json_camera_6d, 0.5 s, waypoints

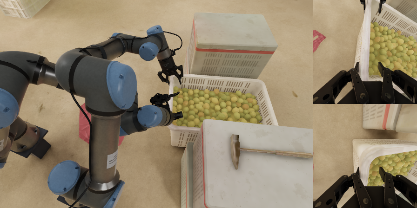R 105 -113 1046, 37 75 55, 92 -22 -32, 56. L 79 67 916, 34 8 94, 92 -22 -32, 56. Camera 1073, 0 -57 -82
{"right": {"position": [0.105, -0.113, 1.046], "rotation": [0.120, -0.624, 0.772, 0.920, -0.222, -0.322], "gripper": 0.056}, "left": {"position": [0.079, 0.067, 0.916], "rotation": [-0.175, -0.973, 0.151, 0.924, -0.216, -0.316], "gripper": 0.056}}

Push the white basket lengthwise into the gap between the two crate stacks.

{"right": {"position": [0.101, -0.112, 1.049], "rotation": [0.122, -0.624, 0.772, 0.921, -0.218, -0.322], "gripper": 0.056}, "left": {"position": [0.079, 0.066, 0.916], "rotation": [-0.177, -0.973, 0.152, 0.923, -0.217, -0.317], "gripper": 0.056}}
